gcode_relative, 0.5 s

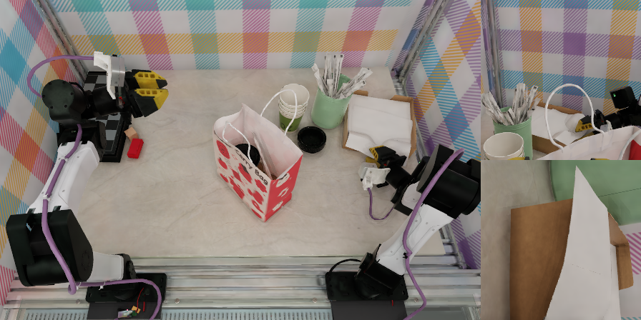R 374 -386 47, 86 42 -29, 36 -10 93, 30. L 322 169 410, 22 -97 6, -98 -22 2, 25. Camera -171 2 949, 51 1 -86, 0 -100 -1

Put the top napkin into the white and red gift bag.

T1 G91 G1 X0.3 Y-0.5 Z15.5 A0.1 B0.1 C-0.1 S2.8
T2 G91 G1 X0.0 Y0.0 Z0.0 A0.0 B0.0 C0.0 S25.8
